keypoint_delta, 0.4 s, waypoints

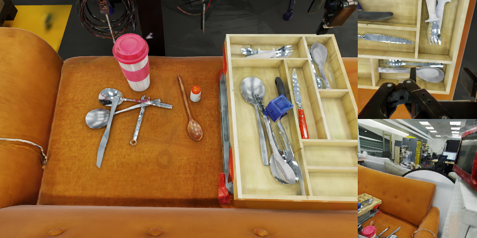R 322 372 448, 9 99 4, -3 -4 100, 63. Camera 634, 0 89 46, 100 0 0

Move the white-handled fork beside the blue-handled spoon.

R486400508494505484496497531
